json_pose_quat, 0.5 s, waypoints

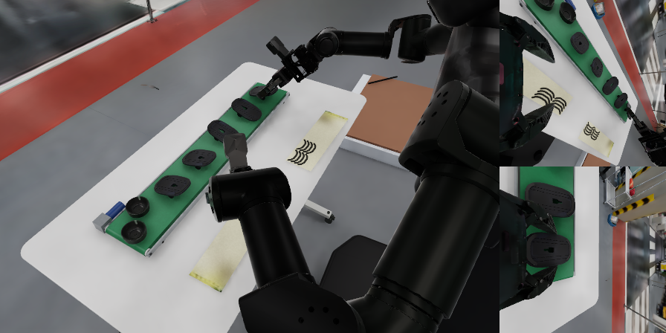R 612 -385 49, 67 -2 -74, -3 -100 0, 80. L 418 156 106, 41 -50 -76, -77 -64 0, 96. Camera 113 645 799, 33 -62 -72, -88 -47 0
{"right": {"position": [0.612, -0.385, 0.049], "rotation": [0.006, 0.933, -0.014, 0.360], "gripper": 0.080}, "left": {"position": [0.418, 0.156, 0.106], "rotation": [0.148, 0.850, -0.400, 0.309], "gripper": 0.096}}

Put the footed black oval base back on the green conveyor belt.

{"right": {"position": [0.614, -0.384, 0.041], "rotation": [0.005, 0.933, -0.013, 0.360], "gripper": 0.072}, "left": {"position": [0.418, 0.156, 0.107], "rotation": [0.147, 0.850, -0.399, 0.310]}}
